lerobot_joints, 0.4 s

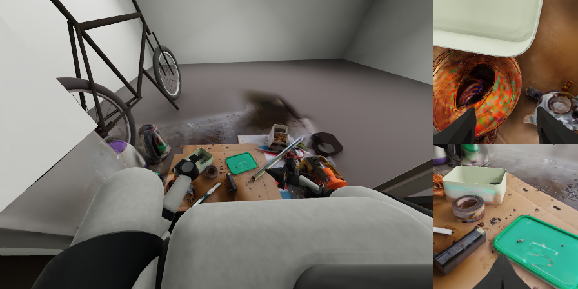R joints 38 80 3 -121 42 -27 -29, 387 -190 166, 58 79 -21, 81 -59 0, 0. L joints 15 29 -17 -127 -71 76 -77, 425 242 79, 22 6 -97, -59 -79 -18, 45. Torso joints 113. Base. Camera 62 58 696, 70 0 -71, -3 -100 -3
{"right_j1.pos": 38.5, "right_j2.pos": 79.6, "right_j3.pos": 2.6, "right_j4.pos": -121.5, "right_j5.pos": 42.4, "right_j6.pos": -27.5, "right_j7.pos": -29.1, "right_grip.pos": 0, "left_j1.pos": 15.5, "left_j2.pos": 29.4, "left_j3.pos": -17.1, "left_j4.pos": -127.4, "left_j5.pos": -71.2, "left_j6.pos": 76.5, "left_j7.pos": -77.1, "left_grip.pos": 50, "t1.pos": 112.7, "forward.pos": 0.0, "left.pos": 0.0, "turn_left.pos": 0.0}

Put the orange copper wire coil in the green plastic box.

{"right_j1.pos": 38.5, "right_j2.pos": 79.6, "right_j3.pos": 2.6, "right_j4.pos": -121.5, "right_j5.pos": 42.4, "right_j6.pos": -27.5, "right_j7.pos": -29.1, "right_grip.pos": 0, "left_j1.pos": 16.2, "left_j2.pos": 10.9, "left_j3.pos": -10.7, "left_j4.pos": -114.5, "left_j5.pos": -74.7, "left_j6.pos": 76.0, "left_j7.pos": -67.6, "left_grip.pos": 52, "t1.pos": 112.7, "forward.pos": 0.0, "left.pos": 0.0, "turn_left.pos": 0.0}
